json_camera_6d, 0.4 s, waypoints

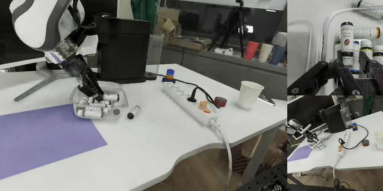R -156 -1 646, 46 71 53, 14 53 -84, 35. Camera 335, 12 -90 -42
{"arm": {"position": [-0.156, -0.001, 0.646], "rotation": [0.875, -0.462, -0.146, 0.140, 0.529, -0.837], "gripper": 0.035}}

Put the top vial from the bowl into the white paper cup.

{"arm": {"position": [-0.158, -0.001, 0.650], "rotation": [0.885, -0.439, -0.156, 0.126, 0.548, -0.827], "gripper": 0.036}}
